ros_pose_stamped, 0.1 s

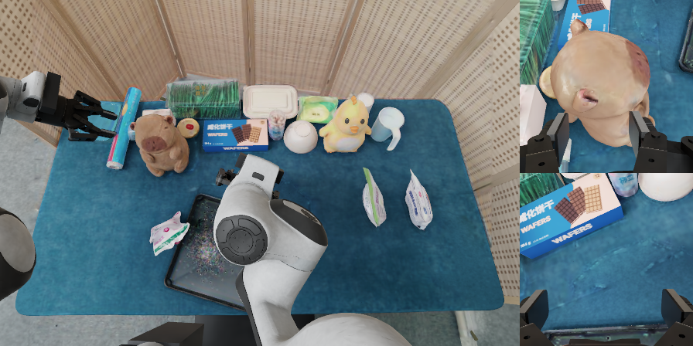R 466 9 216, 54 4 -84, -28 -93 -22, 85. L 613 394 204, 11 -70 -71, -99 -16 0, 45. Camera 242 -30 869, 35 2 -94, 4 -100 0
right_pose: {position: {x: 0.4664, y: 0.0088, z: 0.2156}, orientation: {x: -0.944, y: 0.168, z: -0.276, w: 0.068}}
right_gripper: {position: 0.0848}
left_pose: {position: {x: 0.6130, y: 0.3939, z: 0.2042}, orientation: {x: 0.704, y: -0.598, z: 0.292, w: 0.247}}
left_gripper: {position: 0.0452}

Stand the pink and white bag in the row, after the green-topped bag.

right_pose: {position: {x: 0.4396, y: 0.0623, z: 0.2076}, orientation: {x: -0.930, y: 0.209, z: -0.270, w: 0.136}}
right_gripper: {position: 0.0847}
left_pose: {position: {x: 0.6129, y: 0.3939, z: 0.2042}, orientation: {x: 0.704, y: -0.598, z: 0.292, w: 0.248}}
left_gripper: {position: 0.0450}
